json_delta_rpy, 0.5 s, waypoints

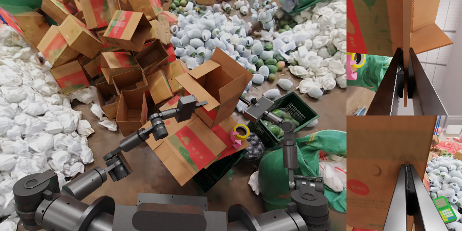R 695 -387 999, 70 68 -21, 69 -72 0, 0. L 592 -152 1078, 46 -87 -18, 13 -13 98, 3. Camera -32 -8 2031, 49 2 -87, 6 -100 1

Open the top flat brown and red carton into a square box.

{"right": {"position": {"x": 1.2, "y": -4.5, "z": -2.2}}, "left": {"position": {"x": 0.2, "y": -5.7, "z": -1.4}, "rotation": {"roll": 0.1, "pitch": -0.1, "yaw": 0.0}, "grip": 0.00}}
